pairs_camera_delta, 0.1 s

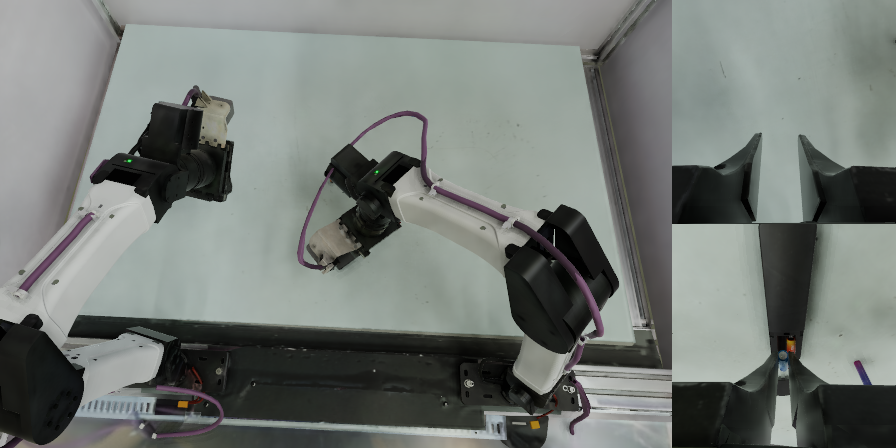R 74 11 824, -12 37 92, -61 -76 22, 9. L -210 -74 773, 14 -23 96, 97 24 -8, 33. Camera 821, 1 -36 -93

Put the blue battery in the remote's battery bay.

R: position x=+1 y=+2 z=+9 rotation rx=-1.6 ry=+0.8 rz=+0.6 grip=-9 | L: position x=+0 y=+0 z=+0 grip=+1
